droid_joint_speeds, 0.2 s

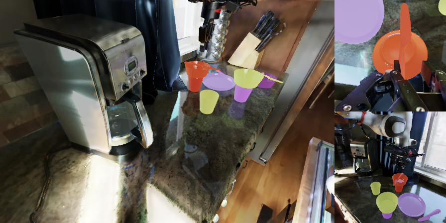R joints -13 15 1 -98 3 115 -25, 632 -125 218, 3 4 -100, -20 98 3, 38. Camera 270 537 428, 52 -60 -61, -75 -66 1

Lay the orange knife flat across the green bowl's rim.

[0.05, 0.08, 0.01, 0.12, -0.05, -0.05, 0.08, 0.56]
